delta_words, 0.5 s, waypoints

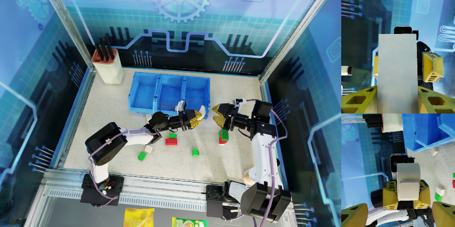R 199 701 364, -86 26 44, 23 97 -12, 67. L 137 729 360, 98 -17 14, -19 -98 12, 31. Camera 980, 1 89 46, 100 -1 0

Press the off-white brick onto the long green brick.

R right 1 tipaway 0 open 1 L left 1 up 10 near 3 tipaway 1 tipright 2 close 31
